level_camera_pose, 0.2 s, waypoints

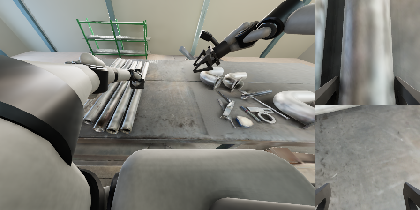R 197 181 446, -65 73 20, 28 -1 96, 75. L -142 425 626, 3 76 65, 100 -1 -3, 56. Base. Camera 462, 1 72 70, 100 -2 0
R549545361435573520528499596075 L465606406503576565600499497056 B500500500

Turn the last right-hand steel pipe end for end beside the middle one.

R549545361435573520528499596076 L464607407502575566600500497021
